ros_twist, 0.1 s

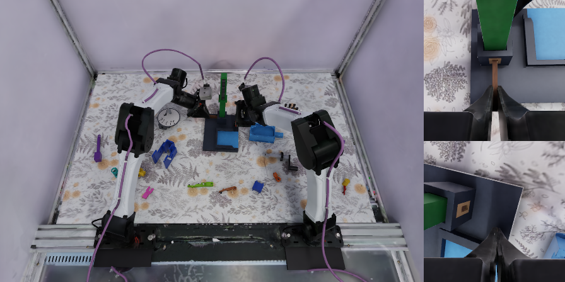R 444 -80 34, 54 34 -77, 16 -94 -30, 0. L 473 34 52, -7 -87 -49, -100 8 0, 6. Camera -192 20 958, 51 0 -86, -1 -100 0

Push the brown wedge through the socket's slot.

right_twist: {linear: {x: 0.000, y: 0.000, z: 0.000}, angular: {x: 0.00, y: 0.00, z: 0.00}}
right_gripper: {position: 0.000}
left_twist: {linear: {x: 0.000, y: 0.000, z: 0.000}, angular: {x: 0.00, y: 0.00, z: 0.00}}
left_gripper: {position: 0.000}
